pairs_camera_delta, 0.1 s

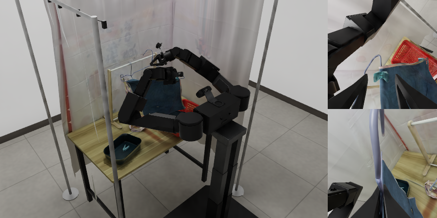R -76 -284 1816, -91 42 3, 6 6 100, 4. L 77 -190 1740, 60 3 80, 0 100 -4, 43. Base. Camera 1343, 0 -83 -56

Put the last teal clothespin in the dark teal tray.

R: position x=+0 y=+0 z=+0 rotation rx=+0.0 ry=+0.1 rz=+0.0 grip=-4 | L: position x=+2 y=-2 z=+2 rotation rx=-0.1 ry=-0.1 rz=-0.3 grip=+1 | base forward=+0 left=+0 turn_left=+0.0
